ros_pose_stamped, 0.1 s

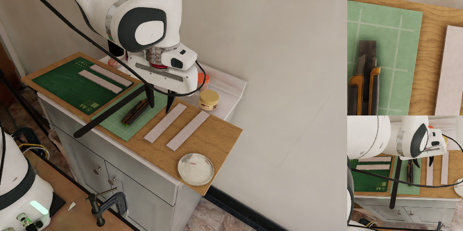R 391 -146 76, 0 -2 -100, 11 -99 2, 46. Camera -36 -420 533, 63 34 -70, 53 -85 7
pose: {position: {x: 0.3914, y: -0.1458, z: 0.0764}, orientation: {x: 0.999, y: 0.053, z: 0.000, w: 0.010}}
gripper: {position: 0.0458}

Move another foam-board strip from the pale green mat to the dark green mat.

pose: {position: {x: 0.3964, y: -0.1653, z: 0.0735}, orientation: {x: 1.000, y: -0.004, z: 0.000, w: 0.000}}
gripper: {position: 0.0460}
